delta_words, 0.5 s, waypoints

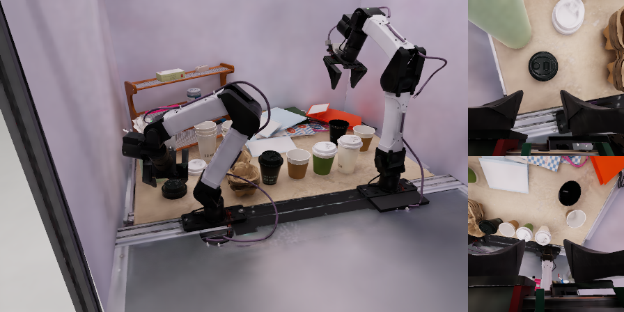R 408 368 1203, -19 94 29, 92 7 38, 85. L -223 590 889, -1 76 65, 100 -2 4, 85. Camera 675, -1 49 87, 100 1 0

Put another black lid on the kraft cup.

R right 0 tipaway 0 open 1 L right 2 up 4 away 8 tipaway 3 cw 1 open 1
